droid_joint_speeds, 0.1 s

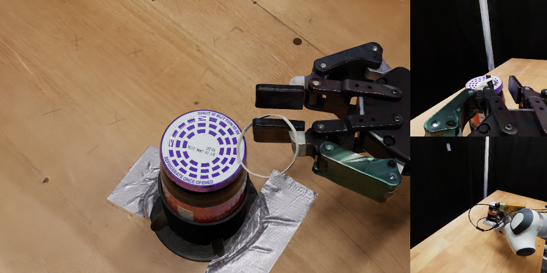R joints 44 41 -9 -115 -94 98 -15, 616 129 153, 70 -71 -1, -70 -69 -15, 28. Camera 807 270 572, -30 -34 -89, -74 67 0

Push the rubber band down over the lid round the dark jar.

[-0.01, 0.06, 0.01, 0.05, 0.01, 0.00, 0.59, 0.67]
